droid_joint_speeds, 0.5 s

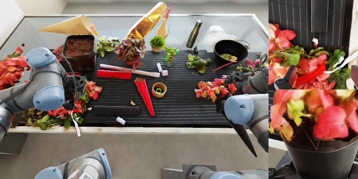R joints -86 -68 -132 -70 90 -13, 317 -416 156, 0 0 -100, 28 -96 0, 70. L joints -67 -72 -132 -66 90 112, 354 315 143, 0 0 -100, -100 -1 0, 88. Camera 74 9 744, 50 2 -86, 3 -100 -1

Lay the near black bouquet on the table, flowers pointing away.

[0.08, -0.04, 0.09, -0.05, 0.00, 0.20, 0.33, 0.00, 0.00, 0.00, 0.00, 0.00, 0.00, 0.00]
